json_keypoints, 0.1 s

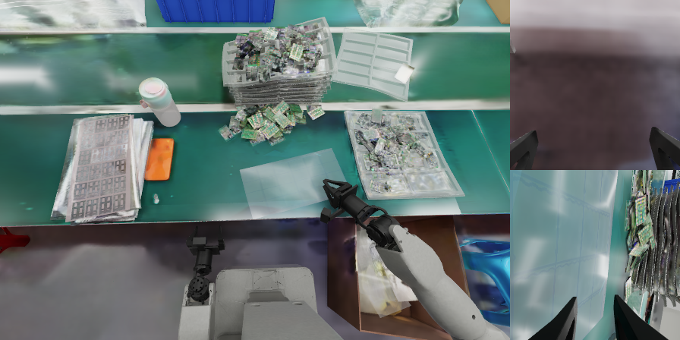R 483 -194 55, 75 46 -48, 44 19 88, 29. L 364 236 -128, 93 -2 -38, -1 -100 3, 89. Camera 294 72 715, 35 -3 -94, -3 -100 2
{"right": {"points": [392.9, -249.1, 111.9, 471.8, -198.6, 33.0, 493.6, -189.2, 76.1]}, "left": {"points": [252.8, 237.8, -82.5, 363.6, 181.2, -126.2, 364.2, 290.5, -129.3]}}

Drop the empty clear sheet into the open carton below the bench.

{"right": {"points": [398.3, -244.2, 111.2, 475.6, -195.2, 29.7, 497.5, -183.3, 72.7]}}
